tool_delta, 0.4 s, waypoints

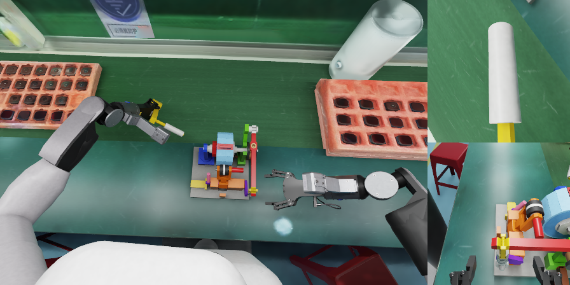R 160 650 85, -83 55 4, 4 -1 100, 69. L -219 763 394, 28 85 46, -54 53 -65, 20. Camera 841, 0 94 33, 100 0 0

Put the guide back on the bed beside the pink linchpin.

R500501500500500500502 L597543451491521452484
